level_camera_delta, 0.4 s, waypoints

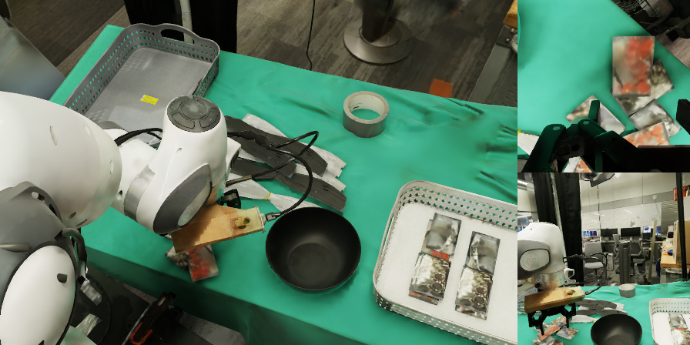R -106 880 463, -5 100 3, -95 -4 -30, 71. Camera 961, 0 83 56, 100 0 0

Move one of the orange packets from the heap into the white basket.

R499501506501501501499
